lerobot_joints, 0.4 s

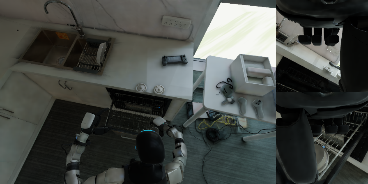R joints -54 -45 21 55 -58 -37 7, 296 -116 -233, -13 17 -98, -81 -59 1, 104, tips -7 -49 198, -6 -173 206, 2 -81 117, 27 -85 123, 49 -87 125. L joints 1 67 15 6 -18 -44 2, 310 205 138, 37 -85 -37, -82 -11 -56, 105, tips -30 -38 209, -28 -161 211, -24 -74 121, -47 -80 116, -69 -87 113. Camera 65 21 996, 43 0 -90, -4 -100 -1
{"right_j1.pos": -54.0, "right_j2.pos": -45.1, "right_j3.pos": 20.7, "right_j4.pos": 55.3, "right_j5.pos": -57.7, "right_j6.pos": -37.1, "right_j7.pos": 6.9, "right_grip.pos": 100, "right_thumb_x.pos": -7.3, "right_thumb_y.pos": -49.3, "right_thumb_z.pos": 198.1, "right_index_x.pos": -5.6, "right_index_y.pos": -173.2, "right_index_z.pos": 206.0, "right_middle_x.pos": 1.9, "right_middle_y.pos": -81.3, "right_middle_z.pos": 116.9, "right_ring_x.pos": 27.1, "right_ring_y.pos": -85.2, "right_ring_z.pos": 123.4, "right_little_x.pos": 48.5, "right_little_y.pos": -86.9, "right_little_z.pos": 125.2, "left_j1.pos": 0.9, "left_j2.pos": 67.2, "left_j3.pos": 15.2, "left_j4.pos": 6.2, "left_j5.pos": -18.4, "left_j6.pos": -43.9, "left_j7.pos": 2.1, "left_grip.pos": 100, "left_thumb_x.pos": -30.3, "left_thumb_y.pos": -38.0, "left_thumb_z.pos": 209.2, "left_index_x.pos": -28.2, "left_index_y.pos": -160.9, "left_index_z.pos": 210.9, "left_middle_x.pos": -24.1, "left_middle_y.pos": -73.8, "left_middle_z.pos": 121.0, "left_ring_x.pos": -47.5, "left_ring_y.pos": -79.6, "left_ring_z.pos": 116.2, "left_little_x.pos": -69.1, "left_little_y.pos": -87.2, "left_little_z.pos": 112.6}

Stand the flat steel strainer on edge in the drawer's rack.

{"right_j1.pos": -57.8, "right_j2.pos": -42.1, "right_j3.pos": 23.7, "right_j4.pos": 66.3, "right_j5.pos": -61.6, "right_j6.pos": -38.7, "right_j7.pos": -0.5, "right_grip.pos": 100, "right_thumb_x.pos": -7.4, "right_thumb_y.pos": -49.3, "right_thumb_z.pos": 198.1, "right_index_x.pos": -5.6, "right_index_y.pos": -173.3, "right_index_z.pos": 206.0, "right_middle_x.pos": 1.9, "right_middle_y.pos": -81.3, "right_middle_z.pos": 116.9, "right_ring_x.pos": 27.1, "right_ring_y.pos": -85.2, "right_ring_z.pos": 123.4, "right_little_x.pos": 48.5, "right_little_y.pos": -86.9, "right_little_z.pos": 125.2, "left_j1.pos": 0.9, "left_j2.pos": 67.2, "left_j3.pos": 15.2, "left_j4.pos": 6.2, "left_j5.pos": -18.4, "left_j6.pos": -43.9, "left_j7.pos": 2.1, "left_grip.pos": 100, "left_thumb_x.pos": -30.3, "left_thumb_y.pos": -38.0, "left_thumb_z.pos": 209.2, "left_index_x.pos": -28.2, "left_index_y.pos": -160.9, "left_index_z.pos": 210.9, "left_middle_x.pos": -24.1, "left_middle_y.pos": -73.8, "left_middle_z.pos": 121.0, "left_ring_x.pos": -47.4, "left_ring_y.pos": -79.6, "left_ring_z.pos": 116.2, "left_little_x.pos": -69.1, "left_little_y.pos": -87.2, "left_little_z.pos": 112.6}
